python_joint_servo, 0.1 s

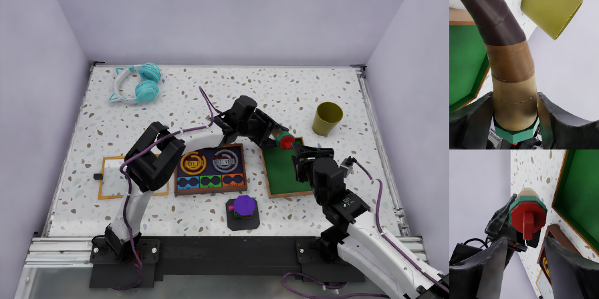R joints 29 35 18 -9 25 97, 262 -203 158, 91 3 -40, -40 -10 -91, 48. L joints -45 124 86 4 23 -97, 345 -172 114, 27 -81 -53, 51 -35 79, 49. Camera -170 24 964, 48 -1 -88, 0 -100 1
right.servo_j([0.511, 0.619, 0.321, -0.158, 0.435, 1.688])
right.gripper.move(0.048)
left.servo_j([-0.777, 2.171, 1.497, 0.069, 0.396, -1.684])
left.gripper.move(0.049)

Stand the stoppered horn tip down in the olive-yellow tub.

right.servo_j([0.503, 0.694, 0.314, -0.082, 0.433, 1.710])
right.gripper.move(0.034)
left.gripper.move(0.007)
